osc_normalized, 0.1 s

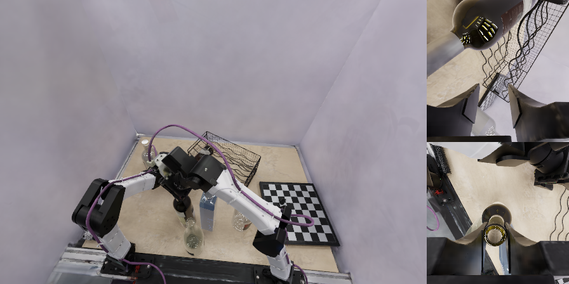R 198 112 293, 23 55 -80, 92 -40 0, 28. L 410 102 123, 64 -51 -58, 54 -23 81, 47. Camera -94 -27 873, 70 3 -72, 8 -100 3

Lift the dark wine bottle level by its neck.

[0.000, 0.000, 0.000, 0.000, 0.000, 0.000, 1.00, 0.023, -0.015, -0.015, 0.001, -0.017, 0.001, -0.05]
